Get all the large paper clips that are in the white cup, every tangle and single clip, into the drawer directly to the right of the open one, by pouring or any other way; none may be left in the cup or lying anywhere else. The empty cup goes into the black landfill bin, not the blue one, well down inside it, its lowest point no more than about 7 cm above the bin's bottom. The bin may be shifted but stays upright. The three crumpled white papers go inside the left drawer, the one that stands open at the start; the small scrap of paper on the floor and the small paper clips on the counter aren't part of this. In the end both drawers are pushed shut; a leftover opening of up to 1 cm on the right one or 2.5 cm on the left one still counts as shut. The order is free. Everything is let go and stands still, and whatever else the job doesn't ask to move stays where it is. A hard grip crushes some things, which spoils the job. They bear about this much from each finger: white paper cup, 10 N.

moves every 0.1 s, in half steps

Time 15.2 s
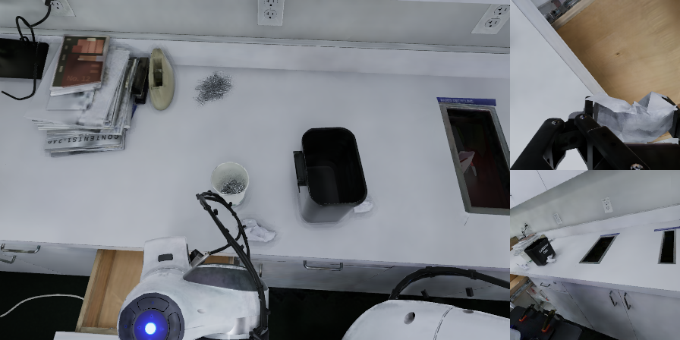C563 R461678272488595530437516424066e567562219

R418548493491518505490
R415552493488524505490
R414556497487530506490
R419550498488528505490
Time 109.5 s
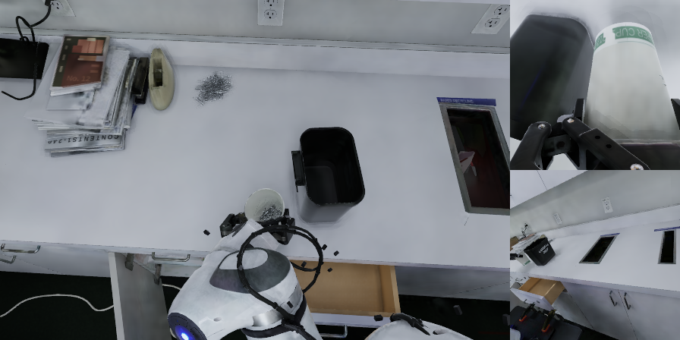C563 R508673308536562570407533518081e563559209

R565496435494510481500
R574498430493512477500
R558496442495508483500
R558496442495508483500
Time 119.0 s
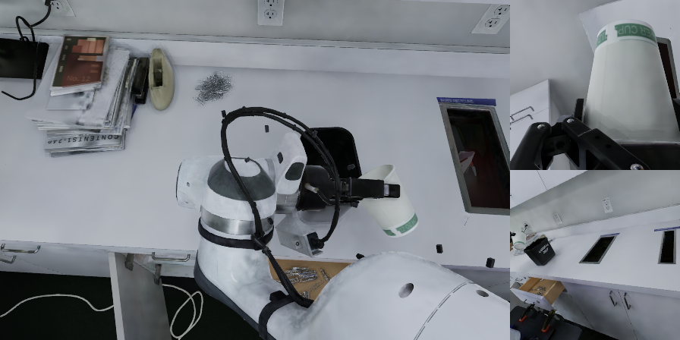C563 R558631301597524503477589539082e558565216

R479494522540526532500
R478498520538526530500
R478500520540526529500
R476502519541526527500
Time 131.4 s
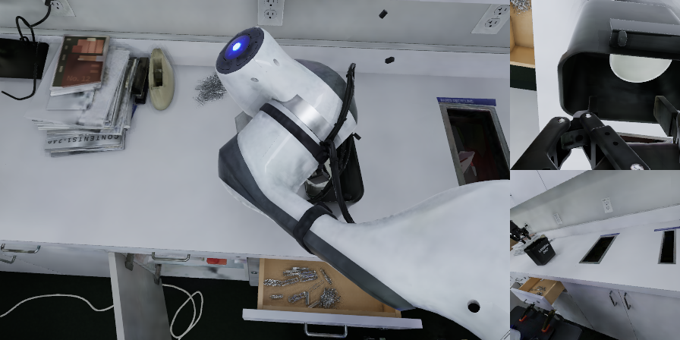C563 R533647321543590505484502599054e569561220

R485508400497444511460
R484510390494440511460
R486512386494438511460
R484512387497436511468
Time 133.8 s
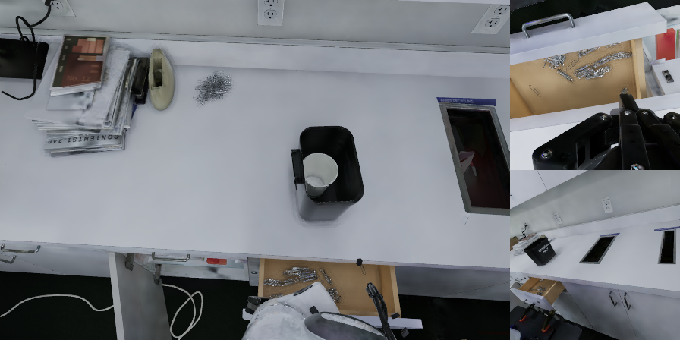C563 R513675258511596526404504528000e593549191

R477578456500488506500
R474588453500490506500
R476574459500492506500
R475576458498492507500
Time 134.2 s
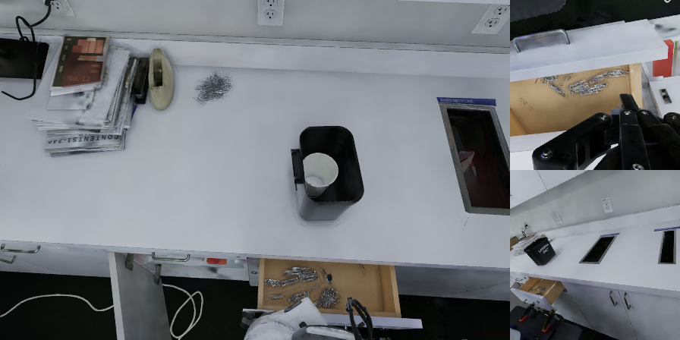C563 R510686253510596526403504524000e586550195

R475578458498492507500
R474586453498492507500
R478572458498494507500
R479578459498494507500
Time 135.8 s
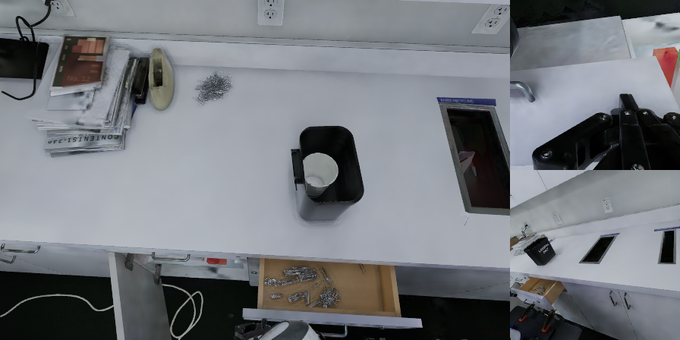C563 R505724252509592538402502519000e553566210

R496506547516496499500
R500502559520498498500
R502500571524498497500
R502500577527498497500
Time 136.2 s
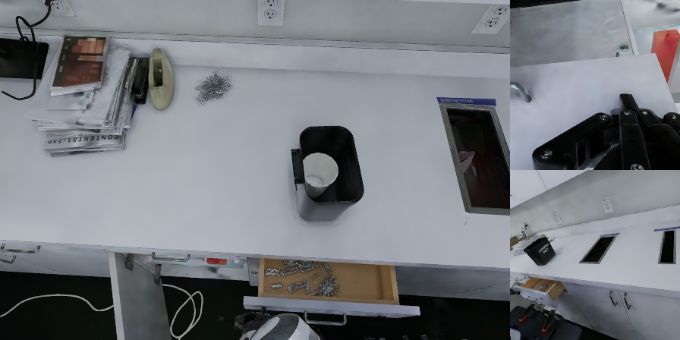C563 R505725259509589545402501518000e551568210

R503500578529498496500
R503500578529500496500
R502500577529500496500
R504500575529498496500
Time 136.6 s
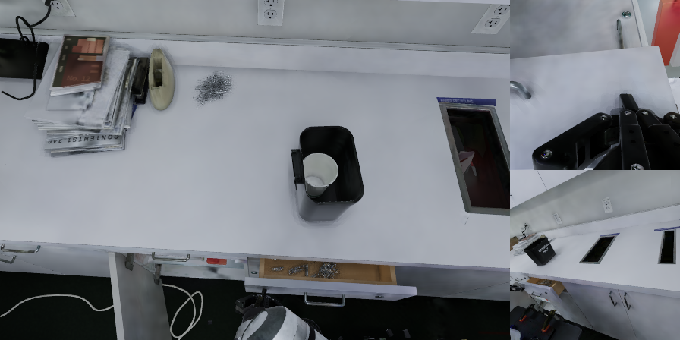C563 R506725271512580559402501519000e546572211

R504500575529498496500
R504498575527498497500
R502498571527498497500
R502498552520498498500
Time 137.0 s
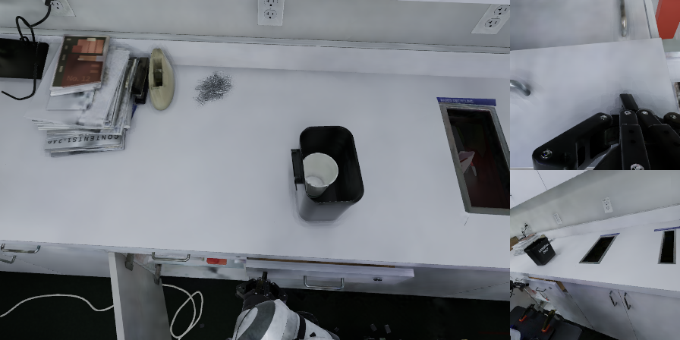C563 R507725282514571569402500519000e543576211

R502500544514498498500
R503500536510498499500
R502502526507498499500
R502502523504496499500
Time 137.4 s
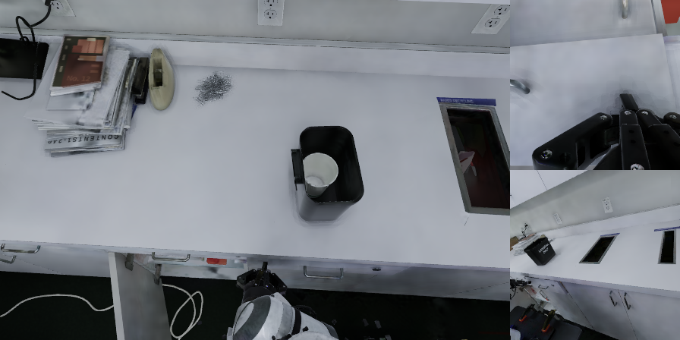C563 R507725288514567573402500519000e541578212

R502500520504496499500
R502500520
R504502513
R504502513
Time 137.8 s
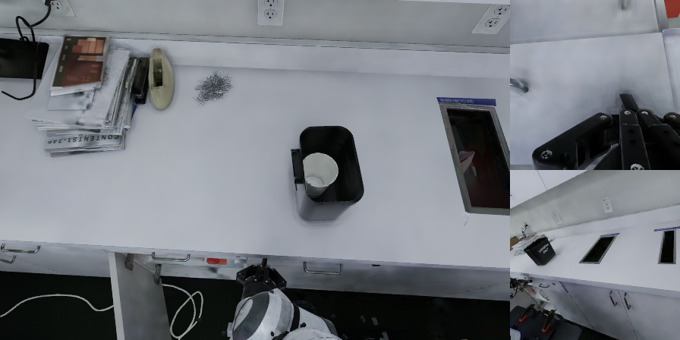C563 R507725291514565574402500519000e540579213

R505502514501498499500
R505502517
R505502517e506502519
R504502513e509500519
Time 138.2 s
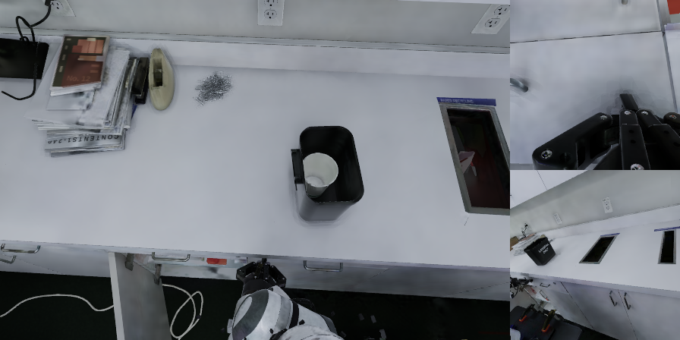C563 R507725293515564575402500519000e539580213

R505502509
R506502503
R506502503
R506502503
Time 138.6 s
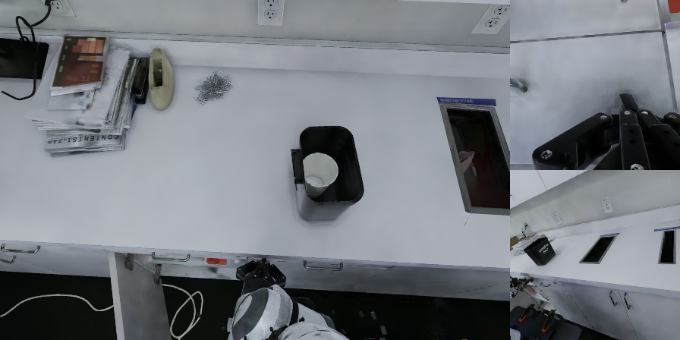C563 R507725293514564575402500519000e540580214

R506502503
R507502502
R507500502
R507498502
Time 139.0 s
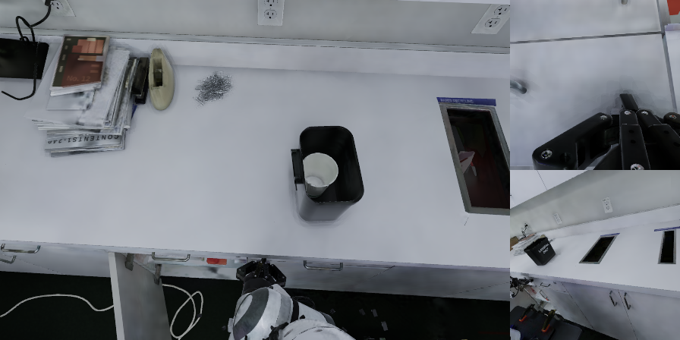C563 R506725293514564575402501518000e540580215

R507498502
R507498502
R507498502
R507498502
R504490472
R503482443
R502478428
R502454401499502501540
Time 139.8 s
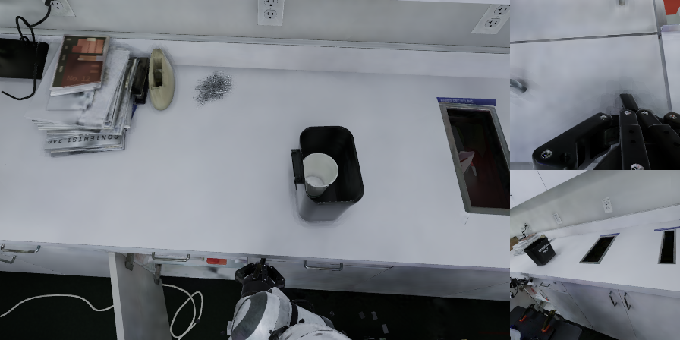C563 R505724291513564576401500517001e541578214

R506432381499502501540
R509404379499502501540
R511384382497502500540
R519408407494502497540
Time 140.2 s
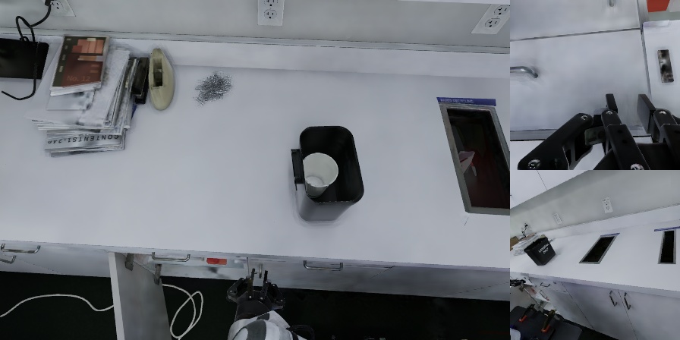C563 R503713280512563577402498518031e546571207

R524440432493500495540
R529472452493500495540
R530494462495500494540
R524502464495502494535
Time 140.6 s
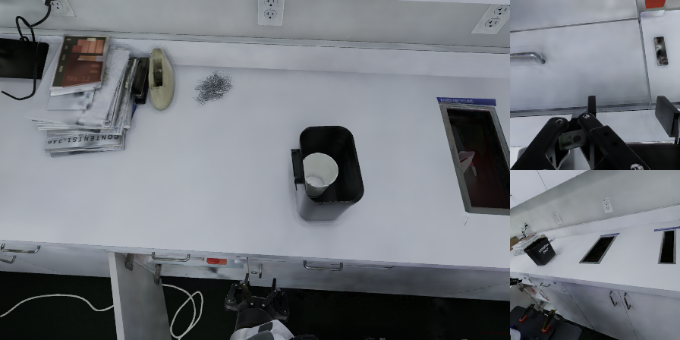C563 R504707276512563577402497518065e552565204

R519504467495500494527
R513500469496500496518
R507496478497500497510
R502494487
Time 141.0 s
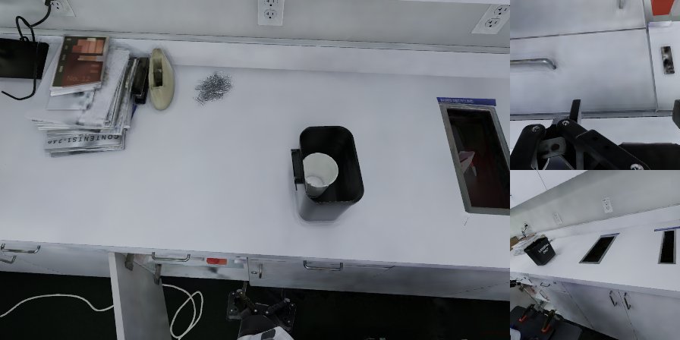C563 R506708273514564576402500518088e552565203

R500494497
R500496503
R500500506
R501502504
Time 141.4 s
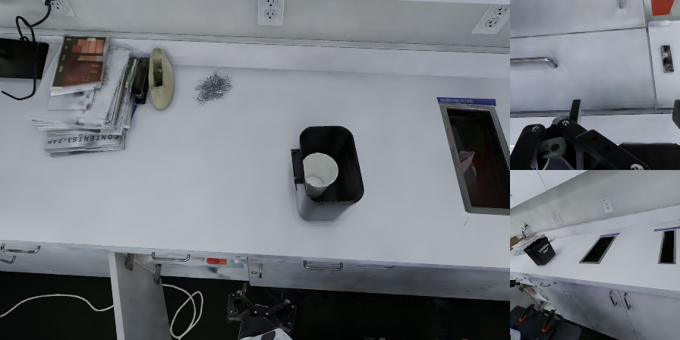C563 R506707272514564575402500518088e553564203

R501504504
R500504503
R499504501
R499504501
R499504501
R497504500
R497504500
R497504500
R499504501
R497504500
R497502500
R496502501
R496502501
R496500501
R496500501
hold
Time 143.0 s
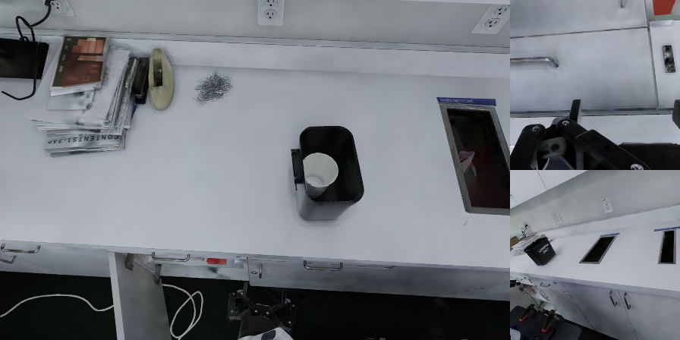C563 R506707272514564575402500518088e553564203

hold
hold
hold
hold
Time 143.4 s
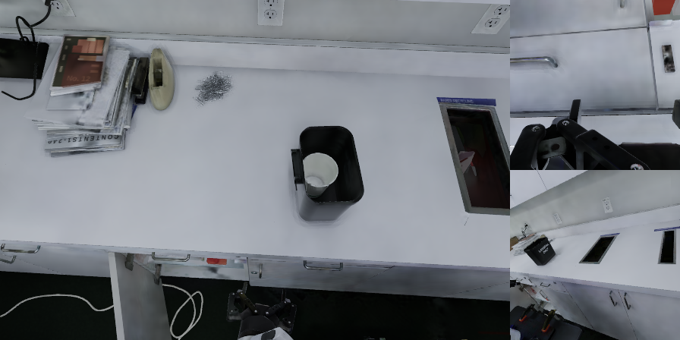C563 R506707272514564575402500518088e553564203

done
